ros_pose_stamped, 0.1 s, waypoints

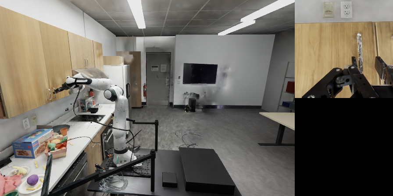R 690 -153 594, 87 8 -49, -8 100 2, 36. Camera -377 1211 887, 9 -97 -23, -100 -10 0
pose: {position: {x: 0.6901, y: -0.1534, z: 0.5936}, orientation: {x: -0.031, y: 0.862, z: 0.028, w: 0.505}}
gripper: {position: 0.0356}

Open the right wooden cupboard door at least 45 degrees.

pose: {position: {x: 0.6983, y: -0.1592, z: 0.5959}, orientation: {x: -0.023, y: 0.859, z: 0.015, w: 0.511}}
gripper: {position: 0.0355}
